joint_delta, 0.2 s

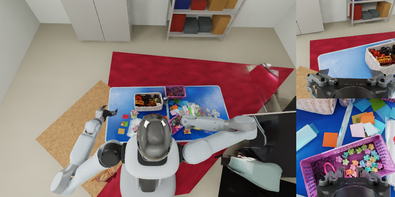R joints 35 22 -108 123 110 -21 38, 327 -253 102, 25 6 -97, 30 -95 2, 28. L joints 102 -39 -54 -126 -51 32 2, 417 316 242, 77 -24 -59, -30 -95 -1, 101. Camera -117 35 1432, 46 -2 -89, 0 -100 2

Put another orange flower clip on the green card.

R478507495464492523478499
